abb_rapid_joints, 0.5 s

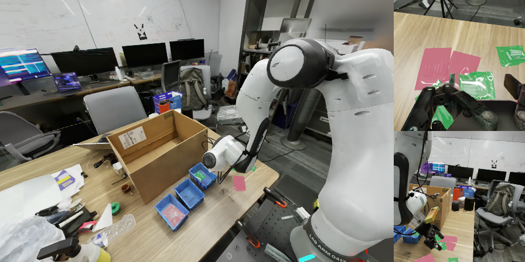R joints -19 35 19 -134 -95 125 -17, 454 -122 42, 13 -71 -69, -98 -18 -1, 75. Camera 99 395 738, 65 -47 -59, -62 -79 -5
MoveAbsJ [-19.3,34.6,19.1,-134.5,-94.5,125.3,-16.6], vmax, fine, tool0;
g_MoveTo 75.1;

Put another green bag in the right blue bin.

MoveAbsJ [-19.2,37.2,19.1,-132.9,-95.0,125.0,-16.6], vmax, fine, tool0;
g_MoveTo 75.3;
